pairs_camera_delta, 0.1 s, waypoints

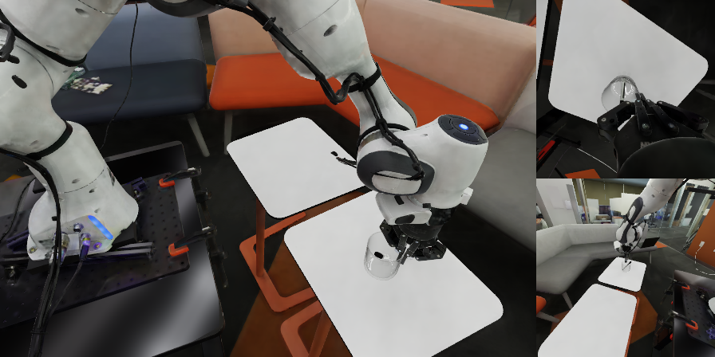R 295 172 687, 5 71 71, 78 41 -47, 4. Camera 703, -5 -71 -70

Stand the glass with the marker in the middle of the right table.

position x=-2 y=+1 z=-1 rotation rx=-0.6 ry=+0.3 rz=+0.3 grip=+30
